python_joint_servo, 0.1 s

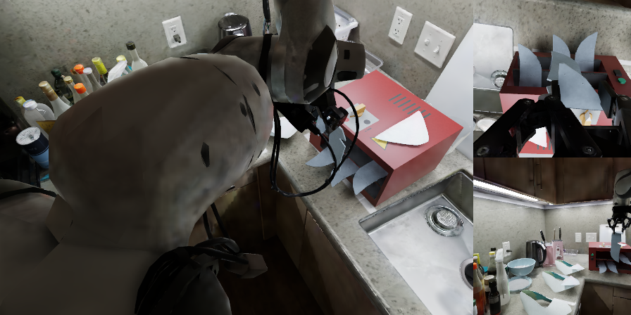R joints 11 -10 -36 -123 -17 128 38, 498 -279 332, 15 -22 -97, 80 60 -1, 44. Camera -11 -174 862, 60 13 -79, 8 -99 -10
arm.servo_j([0.194, -0.174, -0.634, -2.145, -0.291, 2.227, 0.661])
arm.gripper.move(0.044)

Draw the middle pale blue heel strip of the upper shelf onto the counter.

arm.gripper.move(0.005)
